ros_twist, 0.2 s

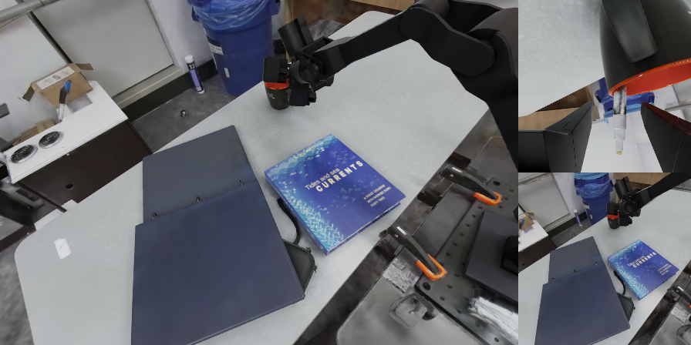R 591 -220 105, 62 -56 -55, 75 62 23, 42. Camera 228 323 516, 45 -40 -80, -79 -60 -14

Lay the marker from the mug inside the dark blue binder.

twist: {linear: {x: 0.001, y: 0.003, z: 0.001}, angular: {x: -0.01, y: 0.00, z: 0.02}}
gripper: {position: 0.036}
